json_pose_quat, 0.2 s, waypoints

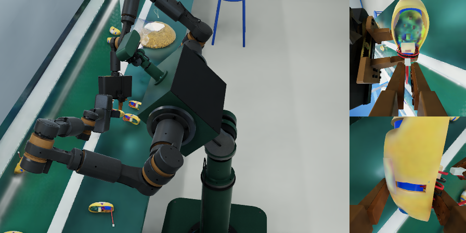R 441 -75 161, -7 49 -87, 65 68 34, 36. L 454 -31 189, 4 -82 -57, 3 58 -82, 5. Base. Camera -45 1417 1331, 13 -78 -61, -99 -16 0
{"right": {"position": [0.441, -0.075, 0.161], "rotation": [0.120, -0.327, -0.910, -0.227], "gripper": 0.036}, "left": {"position": [0.454, -0.031, 0.189], "rotation": [0.026, 0.004, 0.887, -0.460], "gripper": 0.005}, "base": [0.000, 0.000, 0.000]}

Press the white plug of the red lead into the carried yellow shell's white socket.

{"right": {"position": [0.440, -0.076, 0.160], "gripper": 0.029}, "left": {"position": [0.452, -0.031, 0.187], "rotation": [0.017, 0.004, 0.884, -0.467], "gripper": 0.002}}
